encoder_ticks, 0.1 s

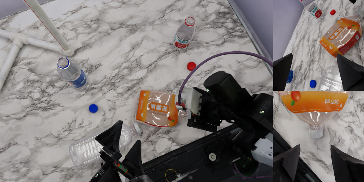R joints 20 48 29 -48 -15 -33, 143 -224 67, 26 37 -89, 82 -57 0, 60. L joints -68 62 13 43 -5 41, 165 3 166, 45 -89 -10, -70 -27 -67, 89. Camera 135 -3 777, 22 -10 -97, -41 -91 0
2271,2590,2380,1496,1880,1675,60,1277,2753,2199,2539,1996,2518,89

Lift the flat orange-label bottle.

2275,2590,2378,1499,1882,1679,59,1277,2753,2199,2539,1996,2518,89
